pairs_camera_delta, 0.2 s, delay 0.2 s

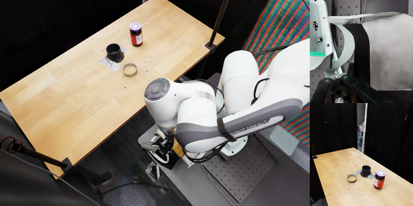R 96 153 753, 26 54 80, -73 65 -20, 88. Camera 913, -1 -46 -89

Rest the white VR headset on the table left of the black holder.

position x=-1 y=-2 z=+5 rotation rx=-0.9 ry=-0.5 rz=-0.1
